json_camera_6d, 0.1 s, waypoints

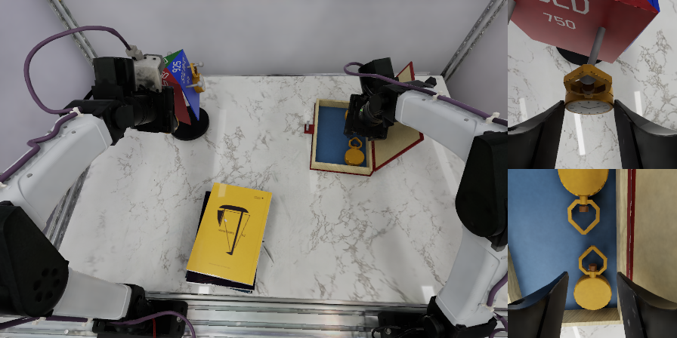R 289 -96 772, 15 -1 99, 97 17 -15, 51. L -219 -120 695, 15 -28 95, 99 12 -12, 52. Camera 704, -5 -48 -87
{"right": {"position": [0.289, -0.096, 0.772], "rotation": [0.167, -0.985, -0.032, 0.974, 0.170, -0.148], "gripper": 0.051}, "left": {"position": [-0.219, -0.120, 0.695], "rotation": [0.078, -0.951, -0.298, 0.985, 0.119, -0.122], "gripper": 0.052}}

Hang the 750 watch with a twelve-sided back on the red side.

{"right": {"position": [0.288, -0.095, 0.772], "rotation": [0.163, -0.986, -0.031, 0.975, 0.166, -0.146], "gripper": 0.050}, "left": {"position": [-0.218, -0.130, 0.698], "rotation": [0.081, -0.940, -0.332, 0.985, 0.128, -0.120], "gripper": 0.038}}
